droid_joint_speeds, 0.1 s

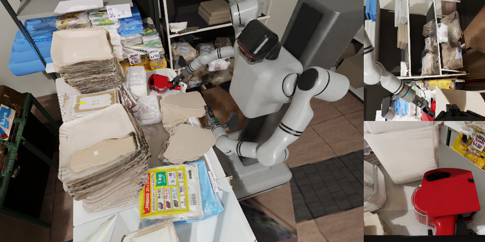R joints -27 117 -82 -86 -152 -30 173, 254 -479 28, 58 -29 -76, -45 -89 -1, 65. L joints -26 -113 152 59 36 42 33, 150 -138 126, -12 -95 -29, 2 29 -96, 2. Camera 503 510 957, -19 -57 -80, -95 31 0

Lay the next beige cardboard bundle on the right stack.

[0.00, 0.00, 0.00, 0.00, 0.00, 0.00, 0.00, 0.00, 0.02, 0.04, 0.09, 0.08, -0.10, -0.10, 0.04, 1.00]
